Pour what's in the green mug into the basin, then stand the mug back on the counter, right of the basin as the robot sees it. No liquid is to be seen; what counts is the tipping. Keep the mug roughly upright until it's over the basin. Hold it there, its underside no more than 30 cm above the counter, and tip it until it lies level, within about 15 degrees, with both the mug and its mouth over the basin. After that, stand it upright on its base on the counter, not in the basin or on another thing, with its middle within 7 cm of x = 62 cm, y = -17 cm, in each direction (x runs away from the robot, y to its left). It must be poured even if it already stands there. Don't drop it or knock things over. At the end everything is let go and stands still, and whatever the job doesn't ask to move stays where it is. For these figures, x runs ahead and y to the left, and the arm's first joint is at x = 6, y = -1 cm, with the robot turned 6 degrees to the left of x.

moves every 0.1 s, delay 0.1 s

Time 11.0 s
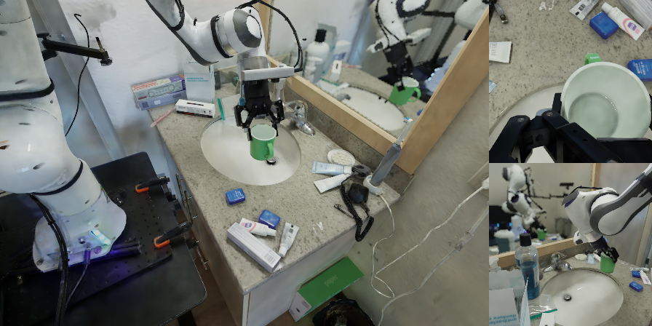C545 R514617392520576439406498466076e431500360

R488497531501476498490
R490498524501480498490
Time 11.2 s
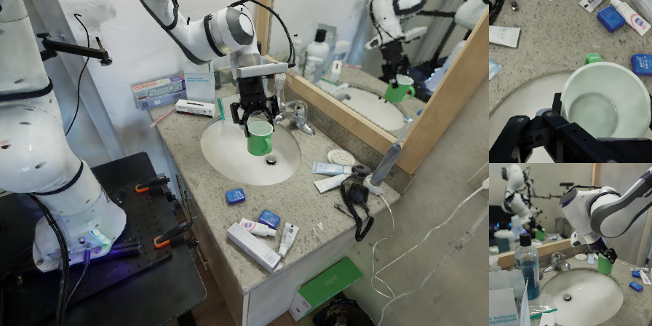C545 R513617395525577440409498460076e430499361

R488498528502479498490
R488498532503477499490
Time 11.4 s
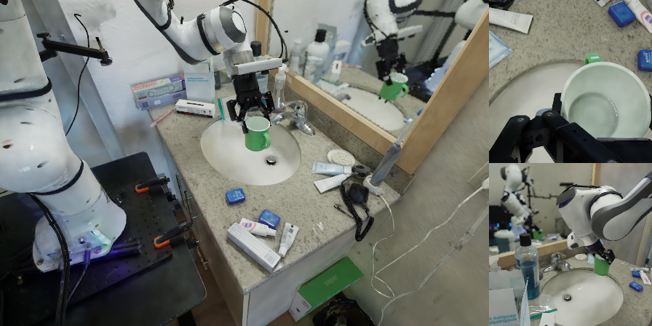C545 R511617400530576443413498451076e428499361

R490498525503481499490
R488497527509487504490
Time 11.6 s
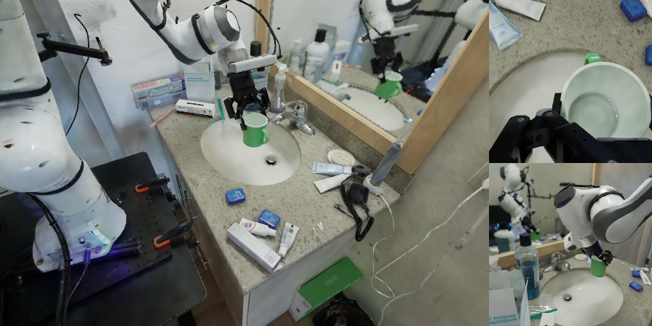C545 R509617407536577448419498442076e427499361

R487497528513492508490
R489497522513495508490
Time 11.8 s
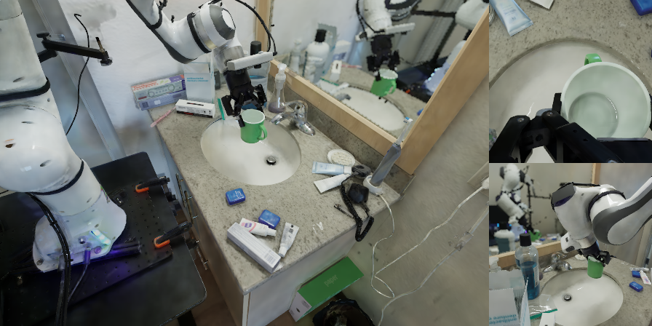C545 R507618411535581452421498438076e426498361

R491496520516496510490
R492496520519497512490
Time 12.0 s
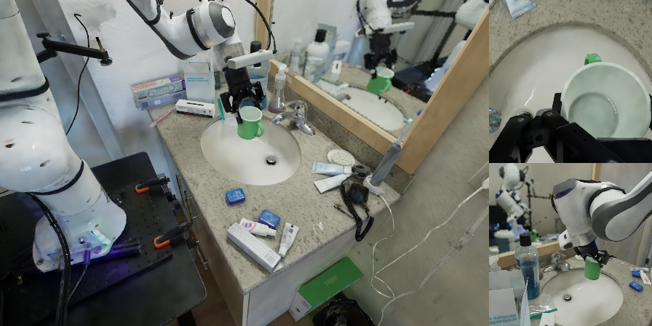C545 R506617414533584456422498438076e425498360

R495496514516498510490
R497495508517498510490
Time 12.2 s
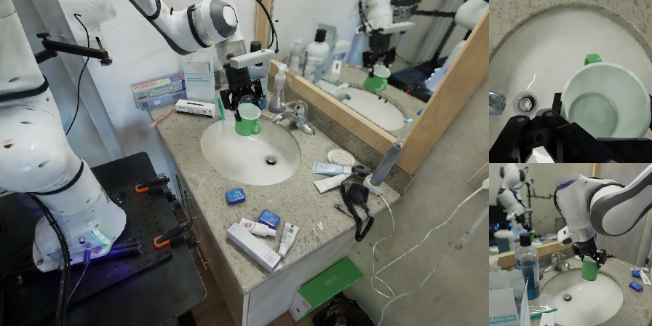C545 R505617418525590465422498437076e424497359

R497496505518498512490
R497496502521498514490
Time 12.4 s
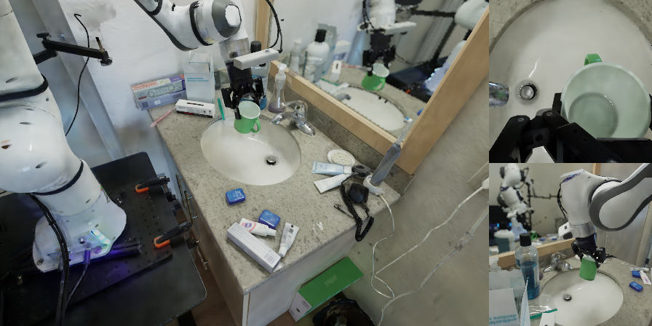C545 R504617419519594472422497437076e424497358

R498495499522499514490
R499494496523499514490
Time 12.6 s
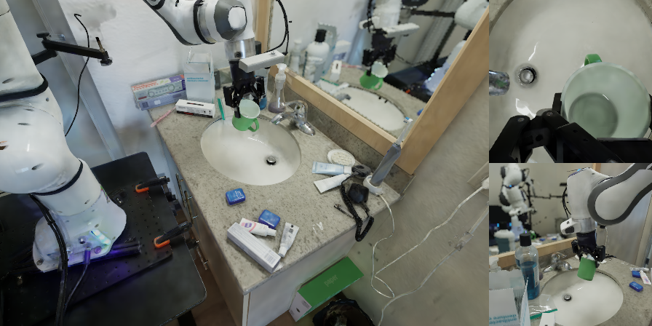C545 R504617420512597479422496437076e424496356

R499494496523499513490
R499494496523499513490
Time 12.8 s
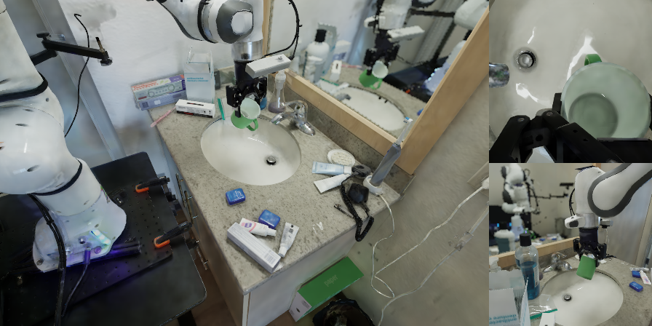C545 R504616421500600493423496437076e424496354

R499494496523499513490
R499494495523499513490
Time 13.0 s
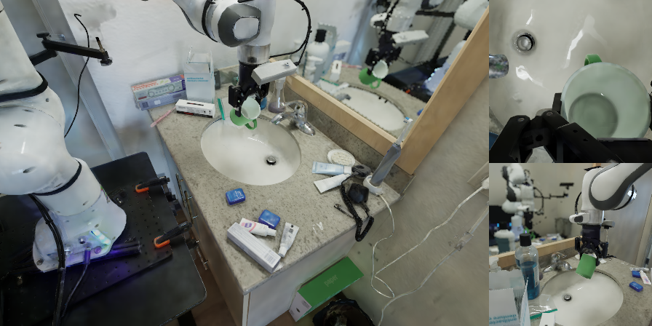C545 R503615421491599505423497436076e424496353

R499494494522500513490
R498493494521500514490
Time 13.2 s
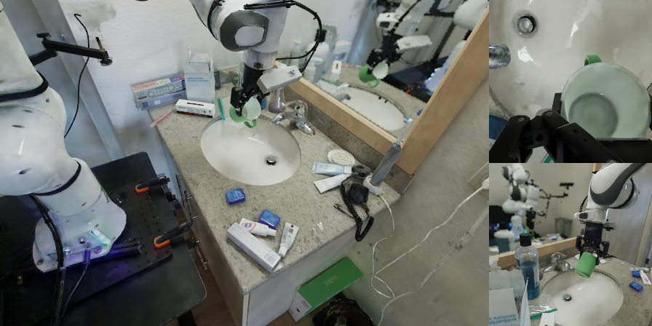C545 R503614421484597517423498436076e425496352

R498493495520500515490
R500492497521500515490
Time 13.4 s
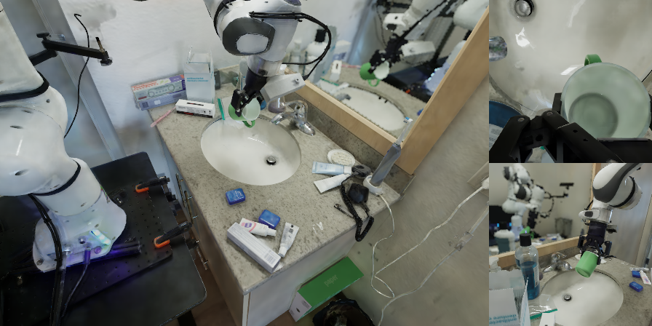C545 R502614421478594525423499436076e426496351

R503493499521500516490
R504494499521500516490
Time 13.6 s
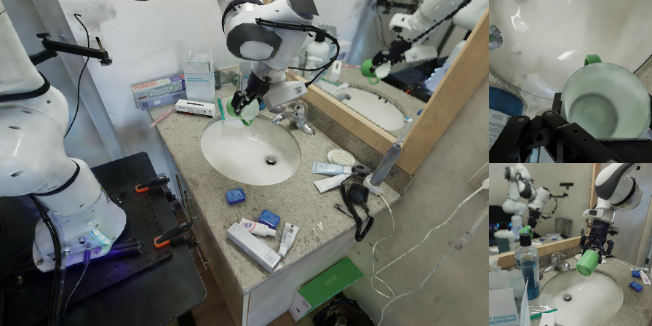C545 R501612421468587537423499436076e428496350

R505495499521500516490
R506496499520500515490
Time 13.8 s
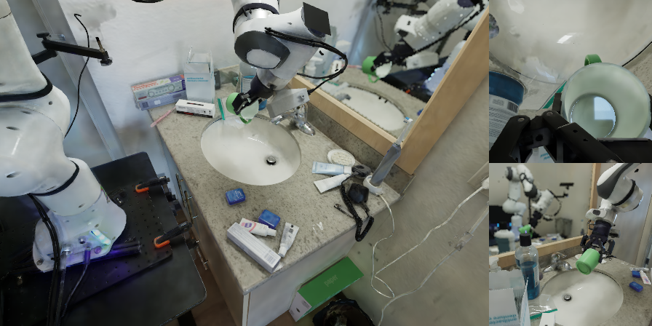C545 R501610421461580546423499436076e432498349

R506496499519500514490
R506498499513500510490
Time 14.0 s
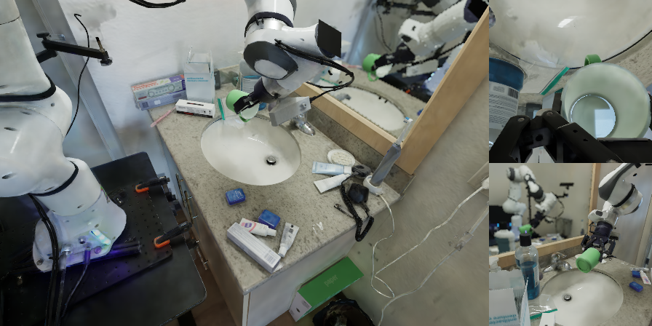C545 R501610421455571553423499436076e436499349

R505500498508500505490
R504500499504500502490
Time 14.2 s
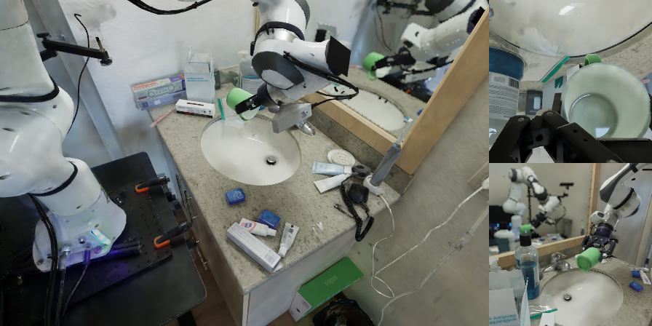C545 R502610421452567557423499436076e439501348

R502499499
R502498498
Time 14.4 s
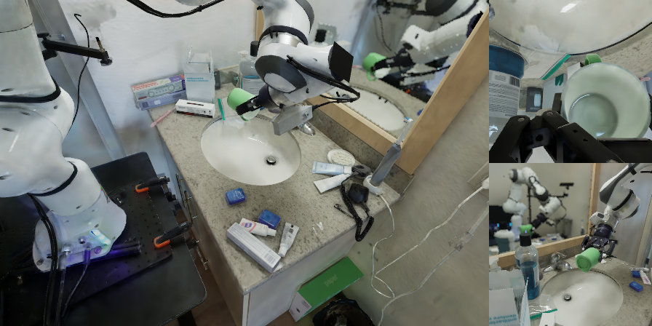C545 R502610421451566557424499436076e440501348

R502499497
R501500497
